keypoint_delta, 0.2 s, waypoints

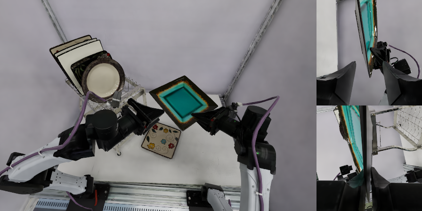R 149 439 314, -63 24 74, 10 97 -23, 7. L -3 397 283, 64 16 75, 30 -95 -5, 50. Camera 874, 1 77 64, 100 -1 0

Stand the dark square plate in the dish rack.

R500495499512504509511491513 L499504499500507500495505500
